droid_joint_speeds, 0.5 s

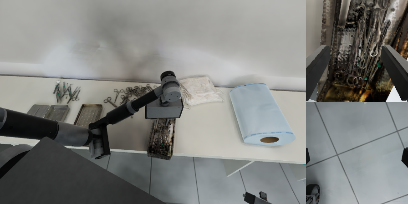R joints 91 -75 -88 -80 17 61 -6, 466 -430 -210, 34 1 -94, 0 -100 -1, 82. L joints -115 -99 140 -104 -16 127 -86, 499 149 111, 1 3 -100, 47 -88 -2, 46. Torso joints 544. Base. Head 25 50. Camera 139 34 723, 58 26 -77, 43 -90 2

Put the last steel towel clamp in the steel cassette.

[0.00, 0.00, 0.00, 0.00, 0.00, 0.00, 0.00, 0.00, -0.05, 0.09, -0.73, 0.43, 0.50, -0.20, -0.75, 0.46, 0.000, 0.000, 0.000, -0.002, 0.00, 0.00]
